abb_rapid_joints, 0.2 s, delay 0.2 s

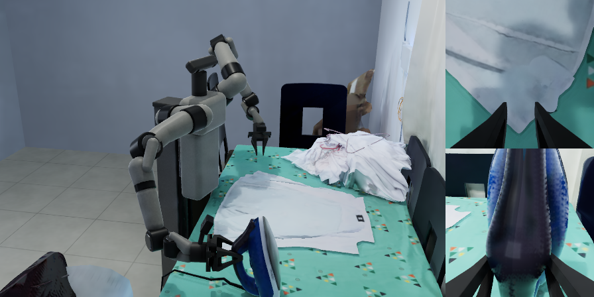R joints -13 86 -51 -76 102 -54 -60, 457 -499 133, 88 47 -2, 47 -88 1, 46. L joints -48 136 -98 -130 17 -25 -32, 153 307 113, 27 -48 -83, -87 -49 0, 26. Torso joints 640. Base. Camera 988 -1562 880, -45 82 -34, 88 48 0
T_ROB_R: MoveAbsJ [-12.9,86.5,-50.8,-75.6,102.0,-53.8,-60.4], vmax, fine, tool0;
T_ROB_R: g_MoveTo 45.5;
T_ROB_L: MoveAbsJ [-48.2,135.9,-98.3,-130.5,16.6,-24.8,-31.9], vmax, fine, tool0;
T_ROB_L: g_MoveTo 25.9;
Set_torso [640.0];
Set_base [0.0,0.0,0.0];

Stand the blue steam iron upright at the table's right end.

T_ROB_R: MoveAbsJ [-13.2,85.6,-49.6,-74.5,101.0,-52.9,-60.6], vmax, fine, tool0;
T_ROB_R: g_MoveTo 3.2;
T_ROB_L: g_MoveTo 26.7;
Set_base [0.0,0.0,-0.1];
